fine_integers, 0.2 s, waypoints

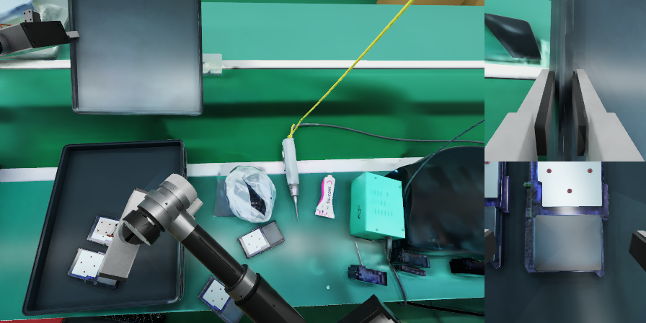R 496 178 144, 11 44 -89, 97 -25 0, 76. L 967 325 287, 79 -32 -52, -16 -93 34, 9. Camera 403 -68 741, 41 -5 -91, -4 -100 4
49602,17752,14445,-22187,-17091,-5308,7636,96710,32537,28739,24534,240,12653,916

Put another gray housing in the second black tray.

49531,17372,15808,-22140,-17073,-5343,7714,96706,32535,28725,24541,232,12649,0
